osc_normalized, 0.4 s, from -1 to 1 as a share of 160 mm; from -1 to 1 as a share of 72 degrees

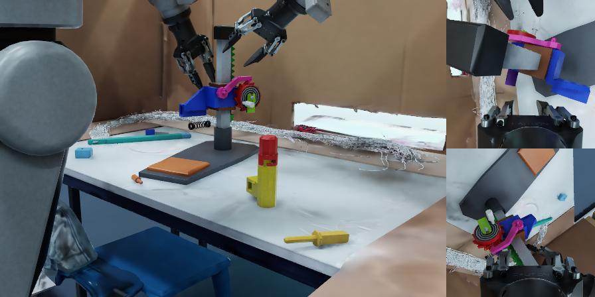R 494 -1 227, -8 78 -62, -80 32 50, 60. L 528 119 153, 45 -8 -89, -89 5 -46, 39. Camera -270 -672 272, 71 66 -24, 68 -73 1

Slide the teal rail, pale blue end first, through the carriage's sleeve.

[0.090, 0.120, 0.462, -0.268, -0.283, 0.093, -0.21, -0.311, 0.489, -0.219, -0.064, 0.155, 0.365, 0.20]
